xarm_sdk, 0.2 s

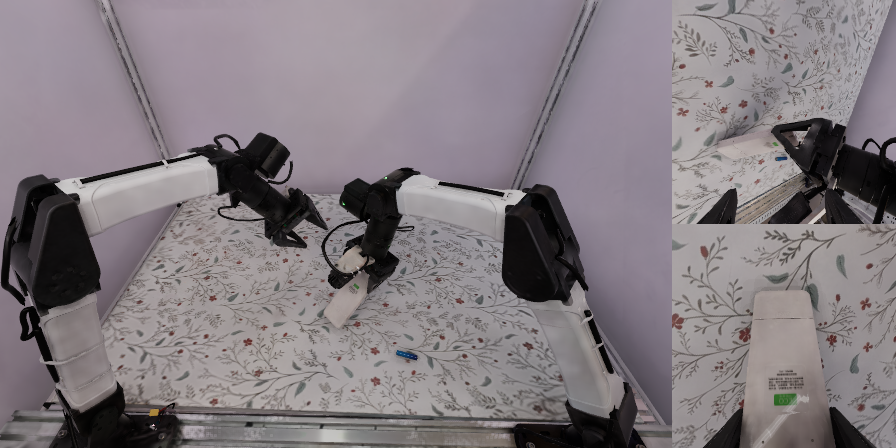R 296 -40 90, -8 23 -97, 73 68 11, 54. L 331 68 196, 11 -64 -76, 19 -74 64, 59. Camera -175 -5 653, 76 3 -65, 3 -100 -2
right.set_servo_cartesian([295.9, -39.9, 89.6, 173.8, -12.9, 134.4])
right.set_gripper_position(507)
left.set_servo_cartesian([330.6, 67.7, 196.3, 139.9, 2.2, 12.1])
left.set_gripper_position(547)

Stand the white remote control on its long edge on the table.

right.set_servo_cartesian([294.7, -27.0, 137.5, 167.1, -1.3, 138.6])
right.set_gripper_position(282)
left.set_servo_cartesian([329.2, 73.9, 190.4, 142.9, 17.5, 20.7])
left.set_gripper_position(542)
